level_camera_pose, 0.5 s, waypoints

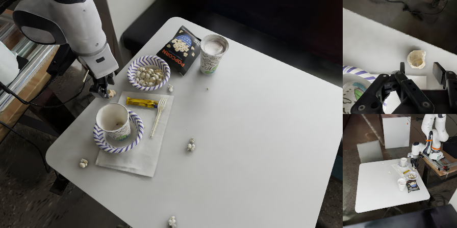R -204 612 406, -1 100 0, 18 0 98, 52. Camera 653, 1 89 46, 100 -1 0
R449653351499600500518500598052

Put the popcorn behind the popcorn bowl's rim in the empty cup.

R447660352499600500518500598053
